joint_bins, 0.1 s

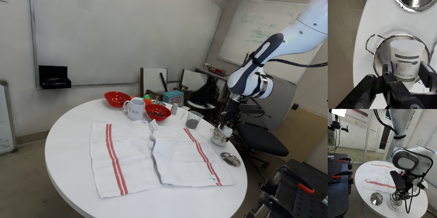R joints -28 44 -6 -113 10 156 -18, 485 -335 98, -2 0 -100, 38 93 -1, 39. Camera 256 511 473, 56 -72 -41, -69 -68 25

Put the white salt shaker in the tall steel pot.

128 130 128 129 128 129 128 0
